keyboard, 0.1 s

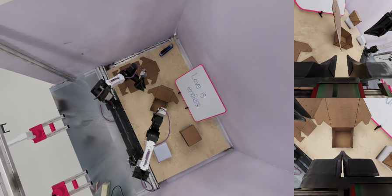R 87 1303 -7, 23 68 70, 94 4 -35, 0. L -22 1362 206, 81 24 -53, -27 -66 -70, 37. Camera 1490, 0 100 9, 100 0 0

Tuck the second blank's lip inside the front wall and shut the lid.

R> a2 r1 L> d1 w3 k1 q1
